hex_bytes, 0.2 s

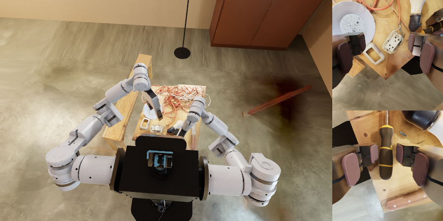R 86 1259 472, -14 99 9, 50 0 86, 48. L -58 1108 620, 14 99 -1, 54 -8 -84, 102. Camera 1273, 1 86 50, 100 -1 0

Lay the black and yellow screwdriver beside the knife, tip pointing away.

80980680E8008008007A0800800800800800800031
